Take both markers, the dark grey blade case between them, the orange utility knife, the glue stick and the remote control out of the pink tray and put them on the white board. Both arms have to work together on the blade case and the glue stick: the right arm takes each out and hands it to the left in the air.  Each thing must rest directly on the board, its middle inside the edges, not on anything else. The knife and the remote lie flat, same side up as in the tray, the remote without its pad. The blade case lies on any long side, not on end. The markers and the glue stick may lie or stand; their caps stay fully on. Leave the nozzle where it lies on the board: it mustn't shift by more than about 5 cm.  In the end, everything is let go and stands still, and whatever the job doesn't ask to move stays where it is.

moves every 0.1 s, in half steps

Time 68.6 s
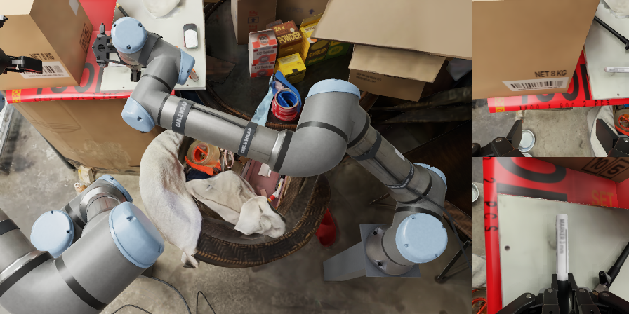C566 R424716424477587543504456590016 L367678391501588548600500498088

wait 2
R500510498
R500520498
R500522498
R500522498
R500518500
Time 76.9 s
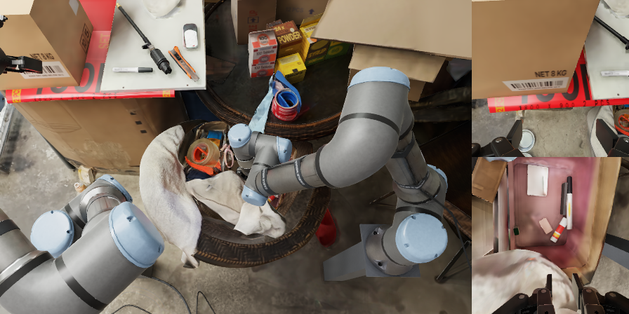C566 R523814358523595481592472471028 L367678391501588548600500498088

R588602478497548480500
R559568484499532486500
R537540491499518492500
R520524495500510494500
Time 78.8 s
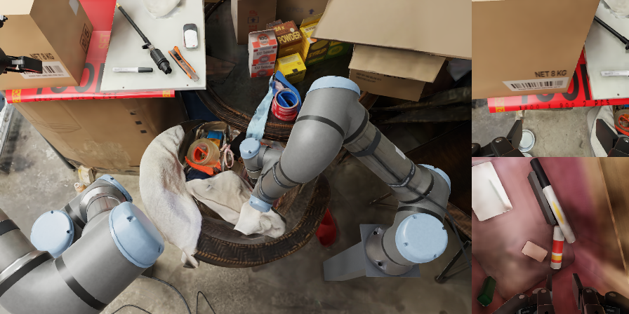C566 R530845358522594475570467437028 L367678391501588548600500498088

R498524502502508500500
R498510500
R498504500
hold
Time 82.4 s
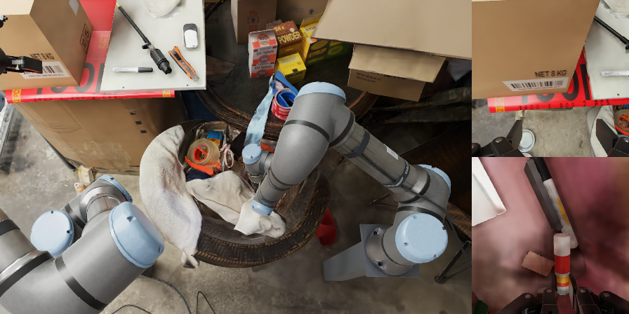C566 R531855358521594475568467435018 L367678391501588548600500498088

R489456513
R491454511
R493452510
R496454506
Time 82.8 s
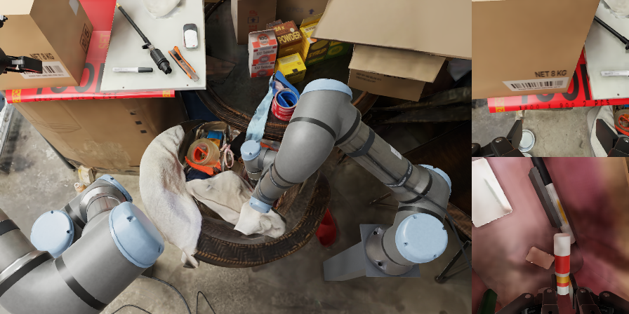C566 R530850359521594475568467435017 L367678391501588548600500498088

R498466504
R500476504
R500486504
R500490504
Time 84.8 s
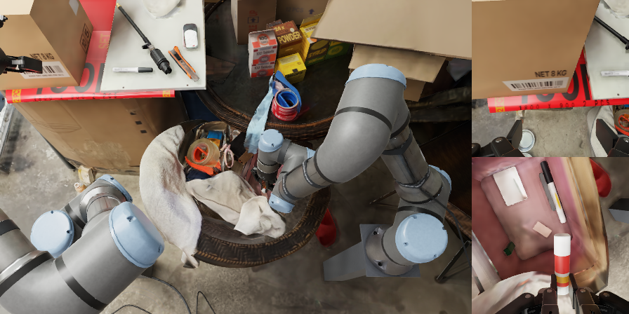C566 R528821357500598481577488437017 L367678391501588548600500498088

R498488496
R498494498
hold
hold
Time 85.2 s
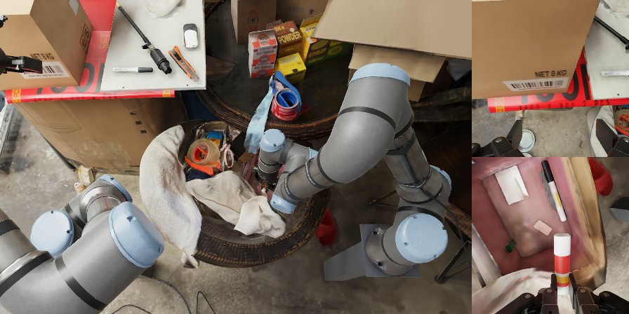C566 R528820356499598481577489438017 L367678391501588548600500498088

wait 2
R486486505502496506490
R447442518504488524490
R395370537508474553490
R348282555518458584490
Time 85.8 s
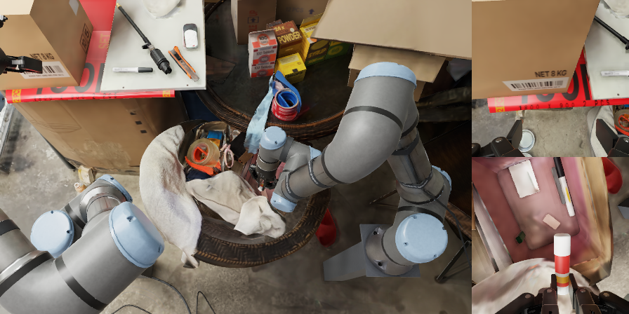C566 R522813358490598482581497441017 L367678391501588548600500498088

R370304549517464573490
R358236556528452590490
R399294541523464568490
R397228545536454585490
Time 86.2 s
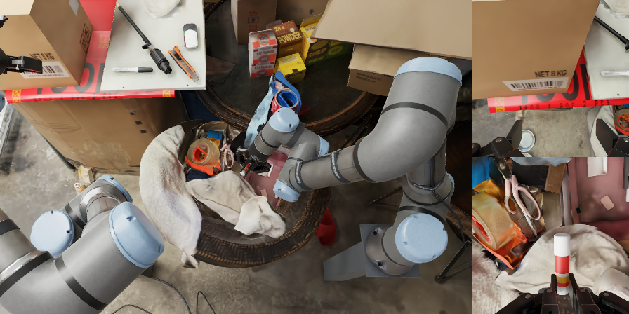C566 R505786364460591486585531458017 L367678391501588548600500498088

R427286533530466564490
R429226533544458579490
R454288523536468559490
R463246519545462567490
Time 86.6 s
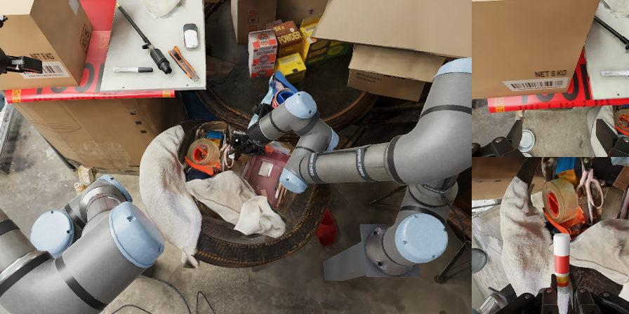C566 R496757368437577490577560478017 L367678391501588548600500498088

R479244511549464566490
R487296507540472553490
R496332504535478543490
R500394502522486528490
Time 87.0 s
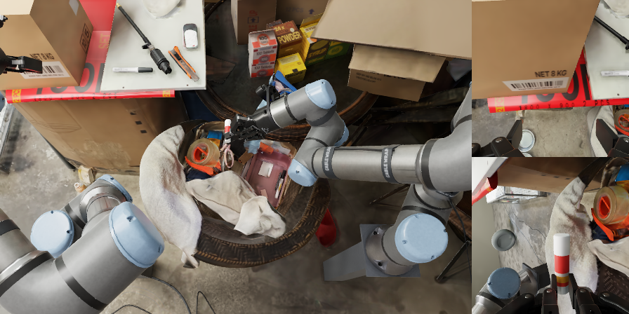C566 R494731369421561493562579499017 L367678391501588548600500498088

R502438500513492517490
R502468500507496509490
R502484502
R502494502
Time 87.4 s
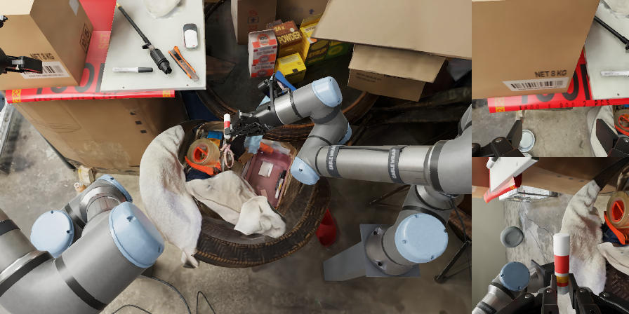C566 R494725369418558494557582504017 L367678391501588548600500498088

hold
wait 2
L506502504
L523510520502502494500
L551520540503502486500
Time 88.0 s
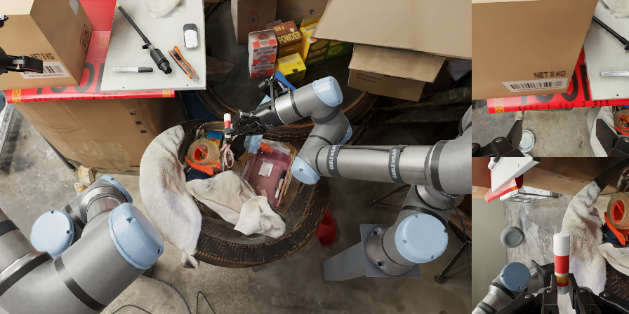C566 R494725369418557494557582504017 L368678391501588548600500498088

L588536564504504474500
L630550583503506464500
L678566595501508454500
L724580594496512448500
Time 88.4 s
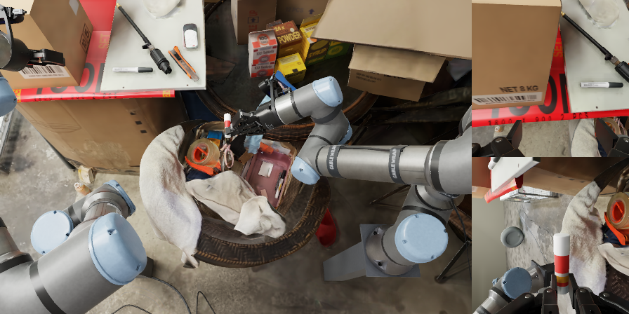C566 R494725369418557494557582504017 L382684400514586549599487496088

L686566569495510458500
L721574554489510453500
L752582532484512449500
L709568519485510459500
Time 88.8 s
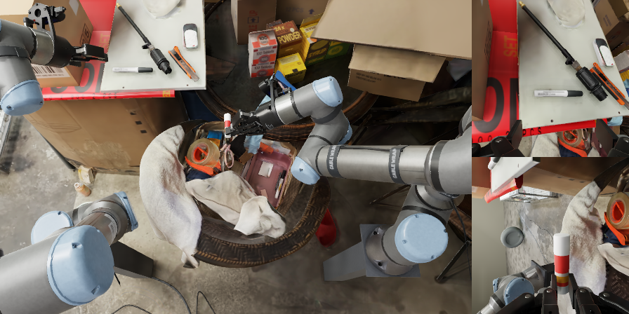C566 R494725369418557494557582504017 L408692408533583546594467492088

L745578497479512454500
L771586467471514454500
L721572466475512462500
L745580437469514462500
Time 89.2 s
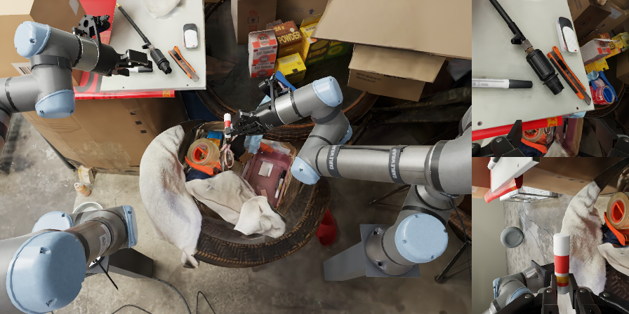C566 R494725369418557494557582504017 L437702407550579536586450491088

L753582408463514461500
L700566418470512470500
L706570394464512471500
L697568380464514475500
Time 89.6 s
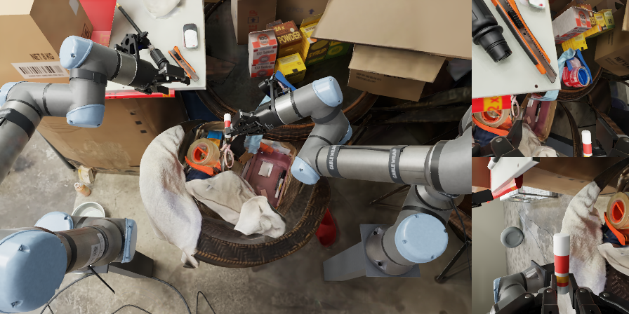C566 R494725369418557494557582504017 L464710397562575522578437495088

L688568367462514477500
L666560371465512481500
L626546395471510486500
L581532428481506491500
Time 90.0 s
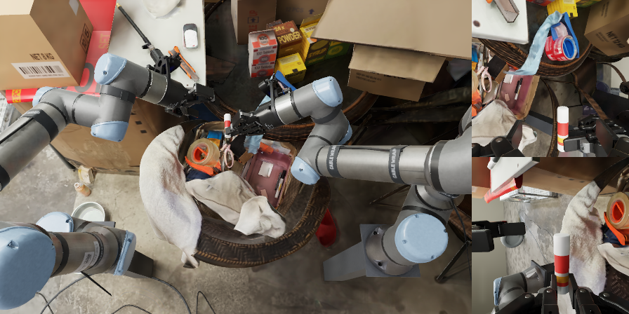C566 R494725369418557494557582504017 L484717382569572508572431500088

L547520455488504495500
L524512476494502498500
L511506489
L504504494
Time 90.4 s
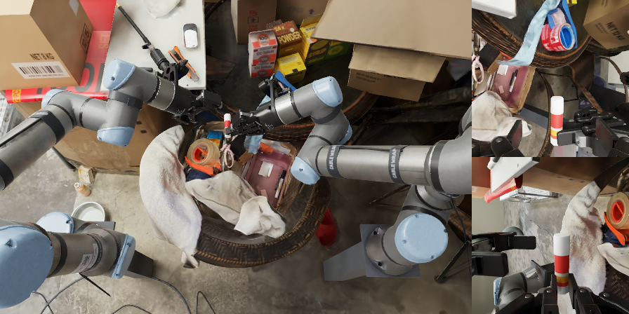C566 R494725369418557494557582504017 L488719378570571505571430502088

L502502496
hold
hold
hold
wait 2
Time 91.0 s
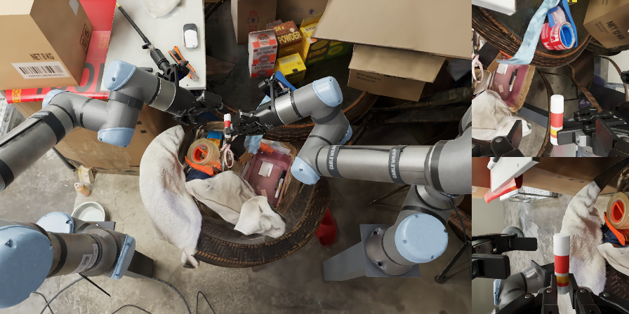C566 R494725369418557494557582504017 L488719378570571505571429502088

L506506502500500500460
L510510503500500500460
L514514503500500500460
L516516501
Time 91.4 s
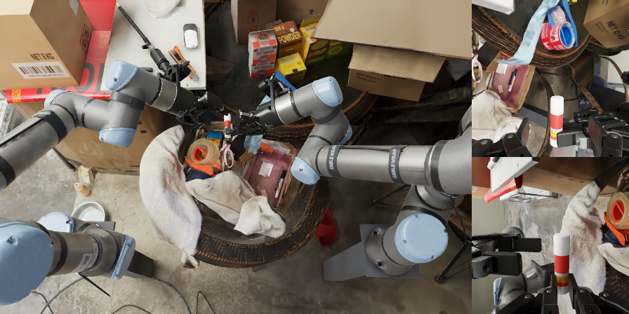C566 R494725369418557494557582504017 L489720378571571505571429502066

L516516501500500500463
L516516501500500500478
L514514501500500500489
L512514501500500500489
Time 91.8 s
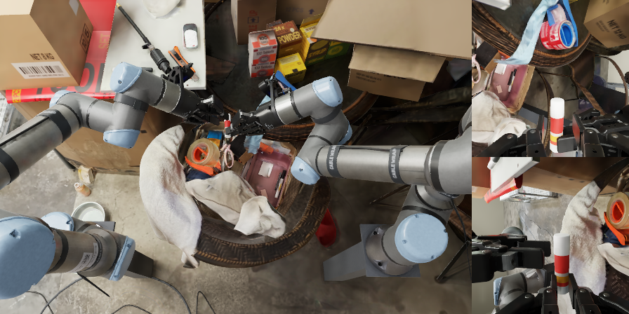C566 R494725369418557494557582504017 L491722378571571505571429502037

L512512501
L510512501
L510510501
L508510501
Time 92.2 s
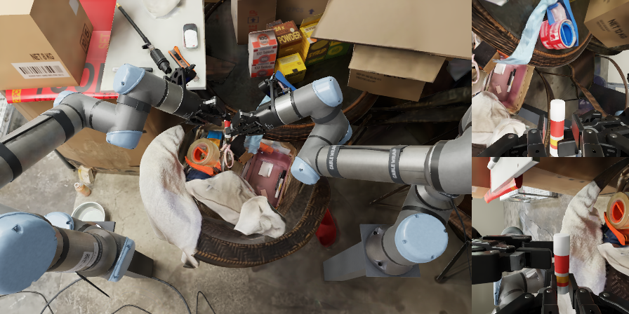C566 R494725369418557494557582504017 L493723378571571505571429502037

L508508503
L506508502
L506506502
L504506500
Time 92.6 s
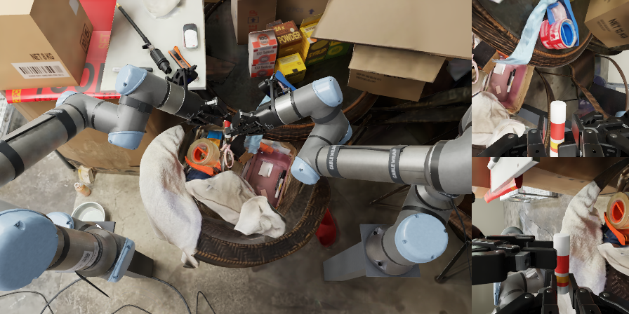C566 R494725369418557494557582504017 L494724378571571505571429502037

L504506500
L504506500
L506506500
L506506500
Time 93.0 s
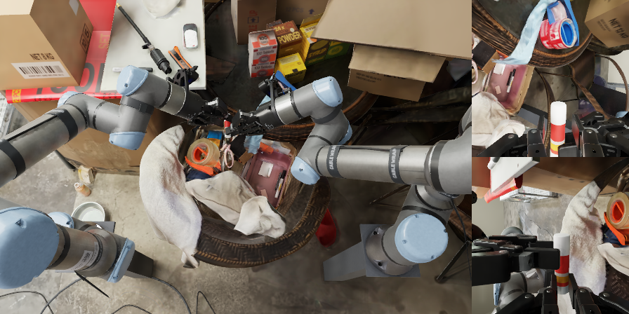C566 R494725369418557494557582504017 L494725378571571505571429502037

L506506500
L504504502
L504504502
L504504502
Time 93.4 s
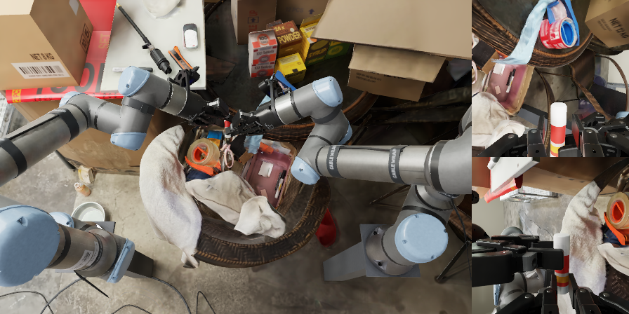C566 R494725369418557494557582504017 L495725378571571505571429502037

L504504502500500500464
L502502502500500500464
L502500502500500500464
hold
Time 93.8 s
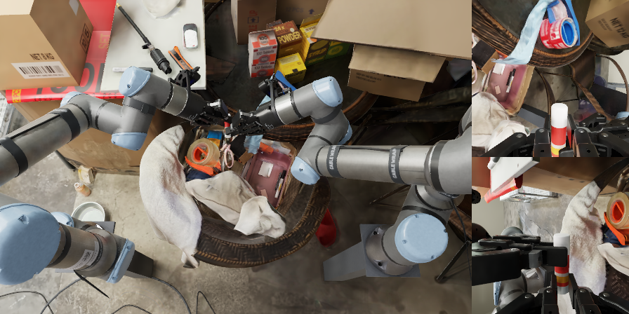C566 R494725369418557494557582504017 L495726378571571504571429502021

L500498500500500500478
L500498500500500500481
L500498500500500500481
L500498500500500500481
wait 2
R500500500500500500514
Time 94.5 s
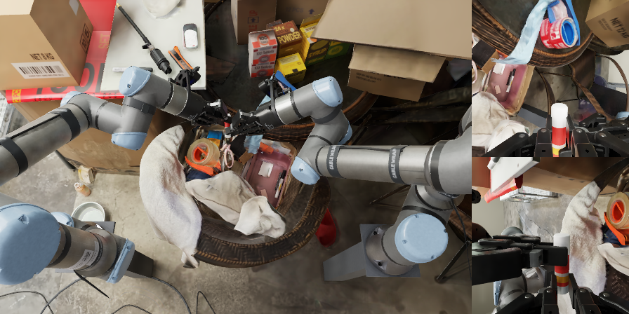C566 R494725369418557494557582504017 L495726379571571504571429502019

R500500500500500500512
R502498500500500500512
R502498500500500500512
R510492501500500500509
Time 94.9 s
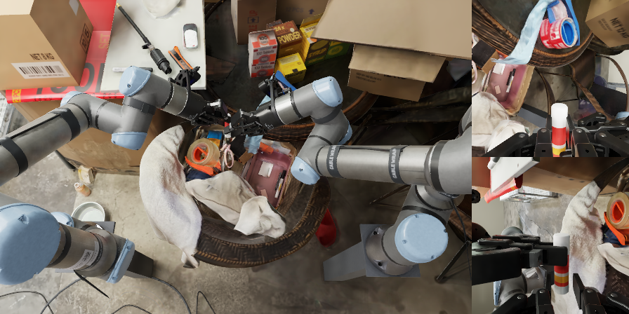C566 R494725369418557494557582504029 L495726379571571504571429502019

R520486501
R528480502
R536476503
R538474503
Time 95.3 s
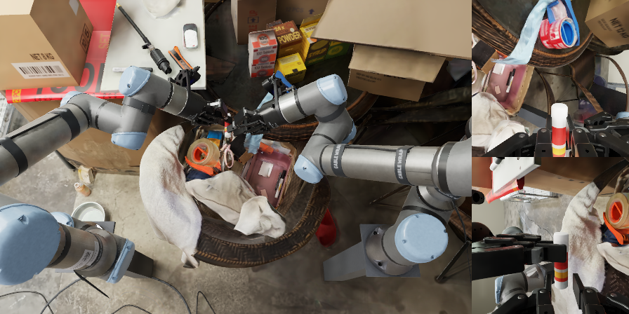C566 R497723369418557494557582504029 L495725379571571504571429502019

R534478502
R526484502
R516490501
R510496501
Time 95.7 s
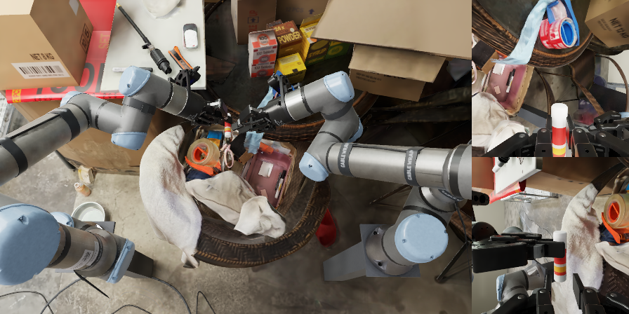C566 R500721370418557494557582504029 L495725379571571504571429502019

R504498500
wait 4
L493500512502498504490
L471494540503494514490
L436484578506488528490
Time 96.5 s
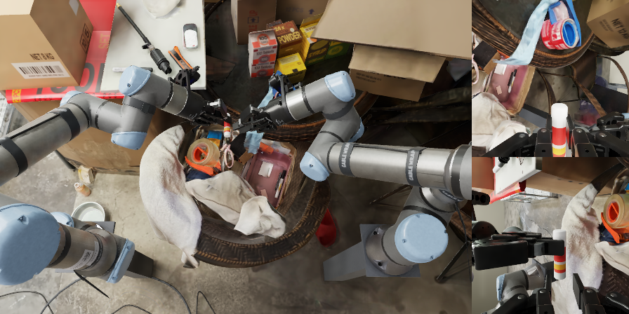C566 R501720370418557494557582504029 L494726380569572505572431503019

L395466617511482545490
L352444642512476559490
L313424647513474569490
L344432613510480557490
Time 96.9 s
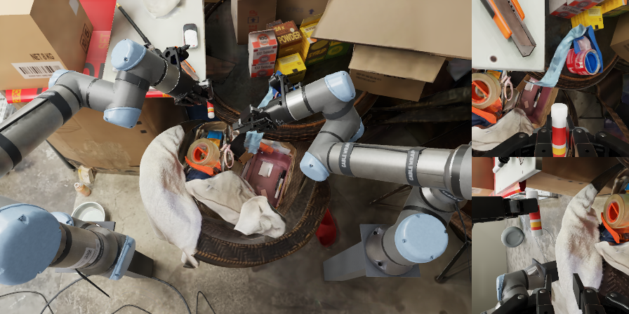C566 R501720370418557494557582504029 L479721395551585514585448507019

L327420598508480559490
L324412580506482557490
L327408564504484554490
L354418546503486546490
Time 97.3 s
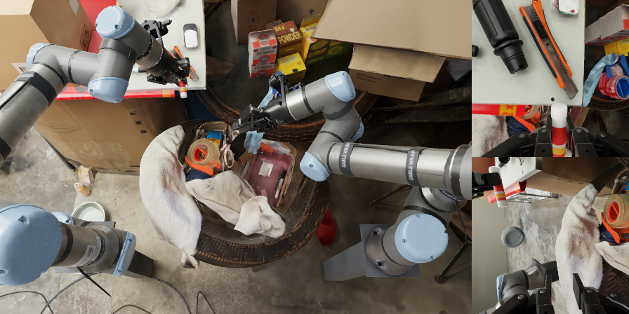C566 R501720370418557494557582504029 L458711406528594519594469513019

L398440529502492532490
L437462516501494520490
L465478508501498510490
L484488505
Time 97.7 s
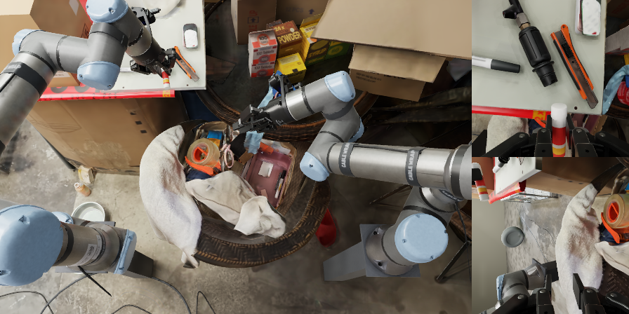C566 R501721370418557494557582504029 L449706408518596520597479516019

L492492503
L496494502
L498496502
hold
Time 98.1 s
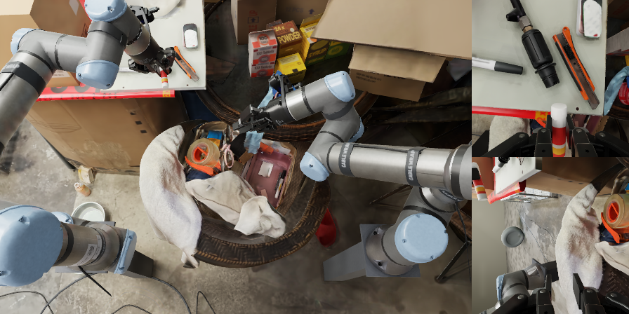C566 R501721370418557494557582504029 L448705409517596521597480515019

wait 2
L491504511498498504490
L461514545491496517490
L417528590481494537490
L370546637472492556490
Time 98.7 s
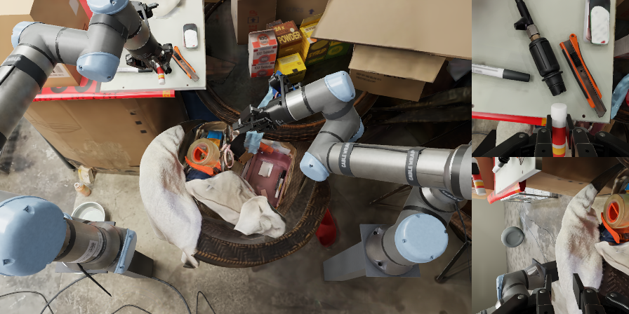C566 R501721370418557494557582504029 L443706414510598518598487517019

L329558670463494572490
L356550640468496560490
L341554647463498566490
L338554641461500565490
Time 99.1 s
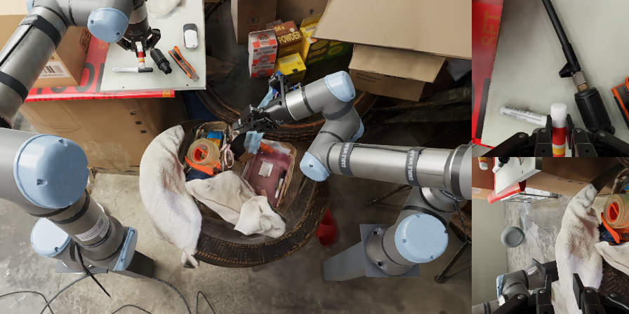C566 R501721370418557494557582504029 L425711432483598505597516519019

L340554635461504563490
L366546611466504552490
L406534576475504536490
L443524546484502521490
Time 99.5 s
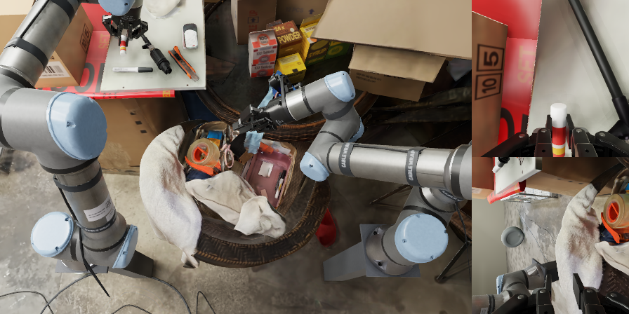C566 R501721370418557494557582504029 L408716446461592492591539514019

L470516524491502511490
L487512511496500506490
L494510506
L498508502
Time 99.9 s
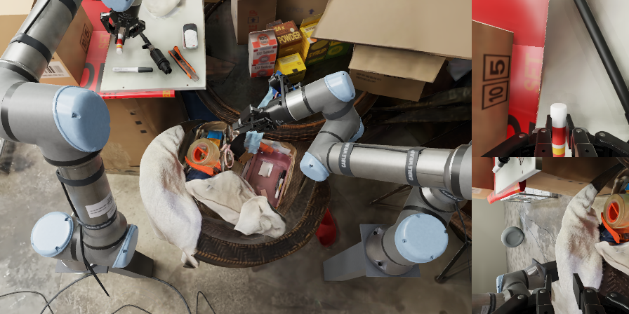C566 R501721370418557494557582504029 L406717448458590490589543513019

L500508502
L500506500
hold
hold
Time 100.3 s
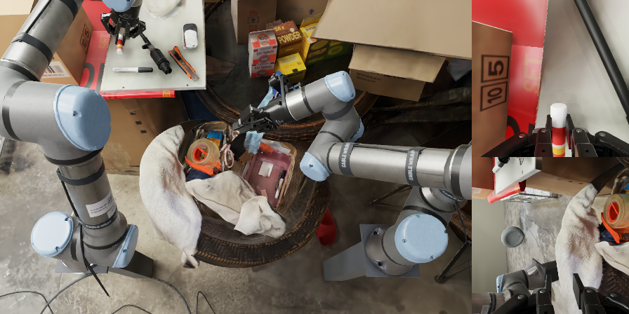C566 R501721370418557494557582504029 L406718448458590489589543513019

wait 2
L502510500
L500520500
L500522500
L500522500
L500522500
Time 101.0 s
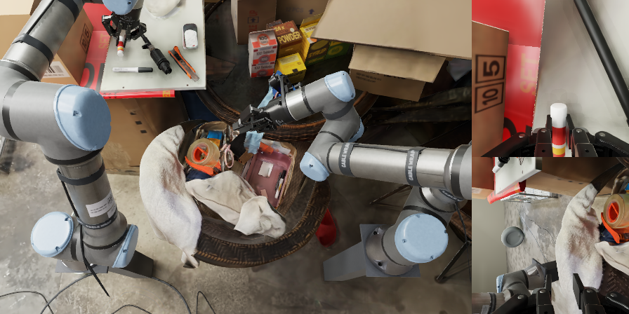C566 R501721370418557494557582504029 L406720448458590490589543513019

L500518500
L500514500
L500510500
L500506500
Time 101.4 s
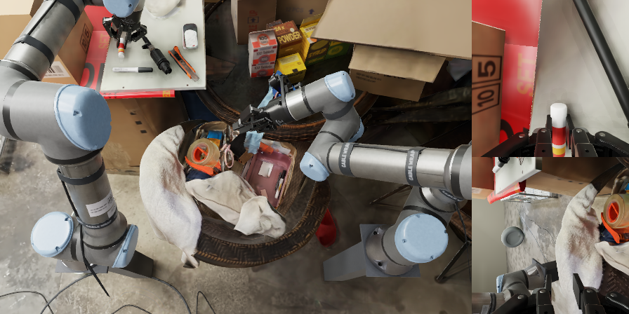C566 R501721370418557494557582504029 L406722448458590490589543513019

L500504500500500500514
L500502500500500500512
L500500500500500500512
L500500500500500500512
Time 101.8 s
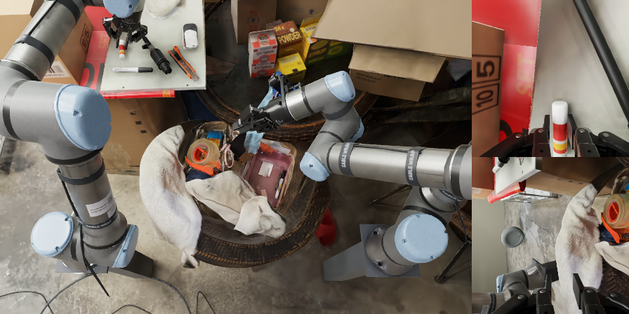C566 R501721370418557494557582504029 L406722448458590490589543513028

L504492500500500500506
L506484500
L508476501
L510466503
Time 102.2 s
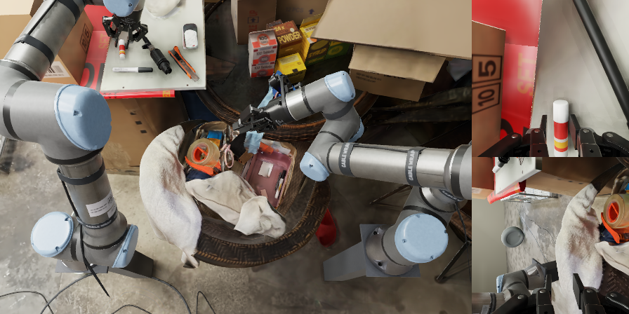C566 R501721370418557494557582504029 L406721448458590489589543513031

L510460503500500500510
L508454503500500500510
L506452502500500500510
L504454500500500500510
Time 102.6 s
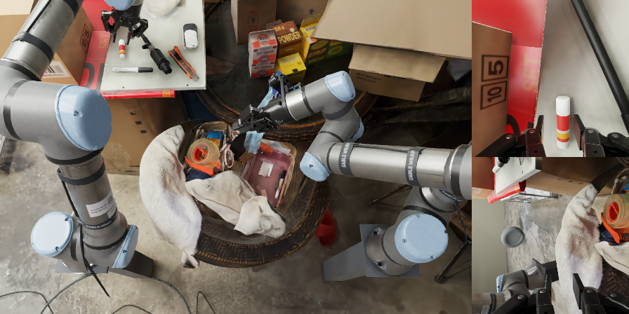C566 R501721370418557494557582504029 L407716448458590489589543513040

L504466500
L504476500
L502484500
L502490500
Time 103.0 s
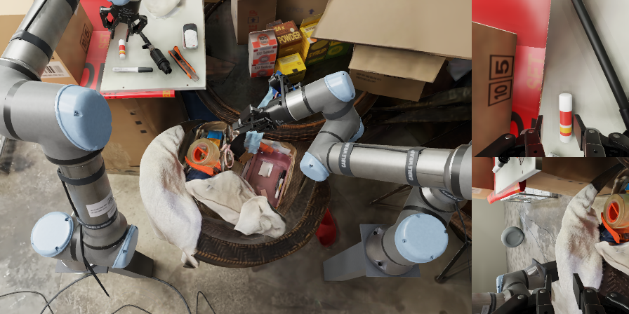C566 R501721370418557494557582504029 L407713448458590489589543513041

L502494500
L502494500
L502496500
hold
